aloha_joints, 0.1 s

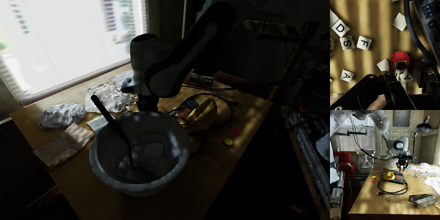R joints 5 44 -4 -99 3 142 -61, 661 11 26, -1 0 -100, -87 49 1, 33. Camera 474 476 520, 20 -74 -65, -96 -26 0
[0.079, 0.765, -0.072, -1.723, 0.055, 2.484, -1.066, 0.37]

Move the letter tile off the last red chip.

[0.076, 0.776, -0.069, -1.720, 0.058, 2.497, -1.068, 0.37]
